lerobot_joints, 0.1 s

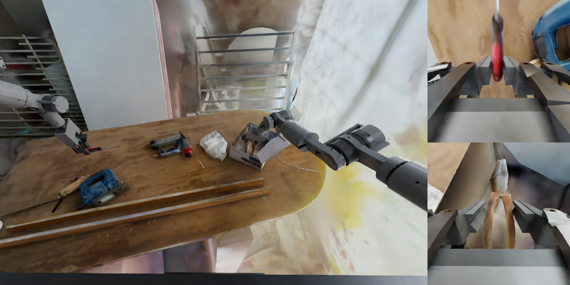R joints 163 -88 -105 -3 15 42 30, 872 -212 64, 52 2 -85, -15 -98 -12, 46. L joints -15 52 -103 62 25 33 73, 742 664 130, 20 5 -98, -95 -24 -21, 17. Torso joints 98. Base. Camera 105 -1 848, 70 1 -72, 1 -100 0
{"right_j1.pos": 162.7, "right_j2.pos": -87.7, "right_j3.pos": -105.0, "right_j4.pos": -2.5, "right_j5.pos": 15.2, "right_j6.pos": 42.4, "right_j7.pos": 29.8, "right_grip.pos": 62, "left_j1.pos": -15.0, "left_j2.pos": 51.9, "left_j3.pos": -103.5, "left_j4.pos": 61.9, "left_j5.pos": 25.4, "left_j6.pos": 33.5, "left_j7.pos": 72.7, "left_grip.pos": 23, "t1.pos": 97.7, "forward.pos": 0.0, "left.pos": 0.0, "turn_left.pos": 0.0}

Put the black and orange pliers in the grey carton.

{"right_j1.pos": 164.1, "right_j2.pos": -88.4, "right_j3.pos": -105.2, "right_j4.pos": 2.0, "right_j5.pos": 16.0, "right_j6.pos": 39.5, "right_j7.pos": 28.9, "right_grip.pos": 0, "left_j1.pos": -15.0, "left_j2.pos": 51.9, "left_j3.pos": -103.5, "left_j4.pos": 61.9, "left_j5.pos": 25.4, "left_j6.pos": 33.5, "left_j7.pos": 72.7, "left_grip.pos": 0, "t1.pos": 97.7, "forward.pos": 0.0, "left.pos": 0.0, "turn_left.pos": 0.0}
